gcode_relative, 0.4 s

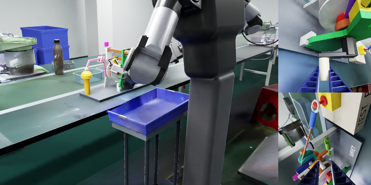R 387 -203 140, 75 44 -49, -59 11 -80, 23. L 345 88 77, 73 -50 -47, 3 -66 75, 17. Camera -569 1004 473, 64 -69 -33, -73 -68 1

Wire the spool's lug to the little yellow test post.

T1 G91 G1 X0.0 Y0.0 Z0.0 A0.0 B0.0 C0.0 S22.6
T2 G91 G1 X0.2 Y-0.4 Z-0.3 A0.0 B0.0 C0.0 S0.0
